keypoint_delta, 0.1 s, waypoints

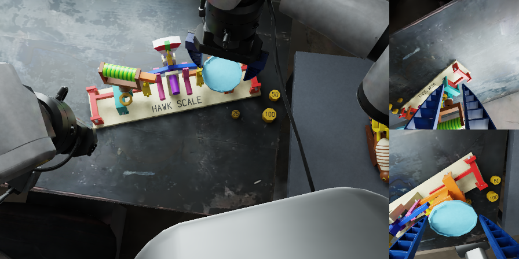R 56 736 342, -2 100 -7, 95 0 -30, 89. L -221 705 210, -4 97 26, -86 -16 48, 31. Camera 869, 0 96 29, 100 0 0

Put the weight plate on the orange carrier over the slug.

R498503479502498470503501527 L500501500499500499499500500
